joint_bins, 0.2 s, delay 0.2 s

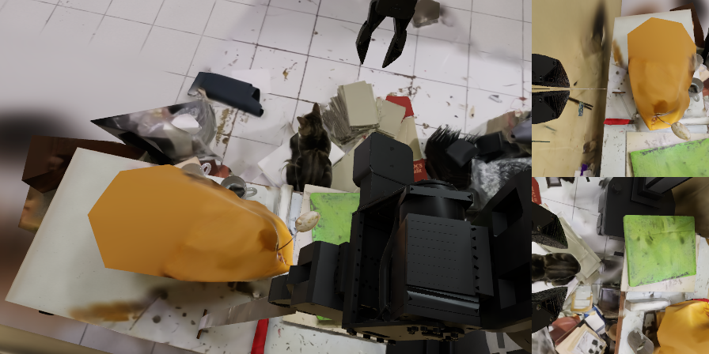R joints 13 -104 14 -63 -49 -44 81, 342 -544 308, 5 48 -87, 99 8 10, 49. L joints 24 167 63 -96 61 64 -65, 468 62 565, 33 8 -94, -94 5 -33, 2. Camera 481 103 1050, 7 -38 -92, -98 -19 0

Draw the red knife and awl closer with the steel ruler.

128 128 128 128 128 128 128 137 128 126 132 127 122 131 119 0
